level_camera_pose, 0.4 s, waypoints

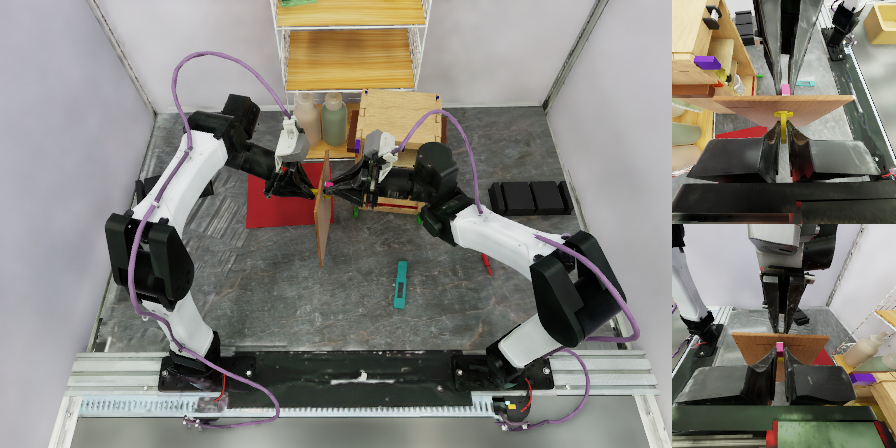R -26 694 483, -99 -3 14, 14 -7 99, 9. L -69 724 492, 90 42 -13, -14 -1 -99, 8. Camera 955, -2 87 50, 100 3 0
R494674371401497514514493599009 L483681373590542487486499401008

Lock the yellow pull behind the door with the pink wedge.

R493674372401501514514500599000 L483681373590542487486499401000
